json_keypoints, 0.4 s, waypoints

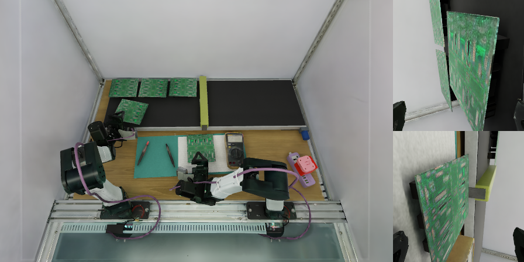R 198 -2 69, 94 6 -33, 33 1 94, 88. L 389 355 104, 92 -20 -35, -34 7 -94, 88. Camera -164 7 950, 51 0 -86, 0 -100 0
{"right": {"points": [84.6, -9.4, 107.8, 180.1, -2.5, 17.6, 215.5, -1.9, 119.5]}, "left": {"points": [279.2, 379.2, 145.8, 370.6, 358.6, 53.4, 407.5, 351.5, 154.8]}}

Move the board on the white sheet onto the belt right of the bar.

{"right": {"points": [100.0, -7.1, 101.2, 194.2, 1.1, 9.6, 231.0, 1.9, 111.4]}, "left": {"points": [279.8, 379.9, 146.2, 371.6, 358.9, 54.1, 408.1, 351.7, 156.2]}}
